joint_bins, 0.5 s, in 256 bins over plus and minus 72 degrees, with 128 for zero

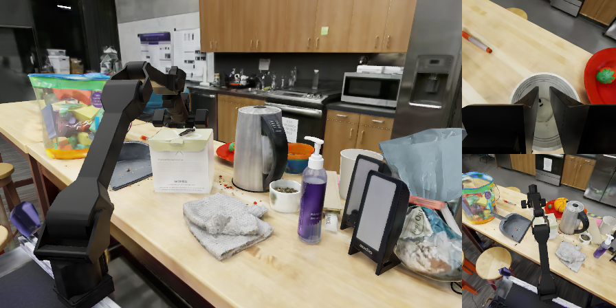R joints 28 142 127 -31 0 0, 570 309 108, 61 33 -72, 48 -88 1, 14. Camera -163 -399 362, 78 54 -33, 57 -82 -1

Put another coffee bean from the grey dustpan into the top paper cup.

130 113 116 123 128 121 42
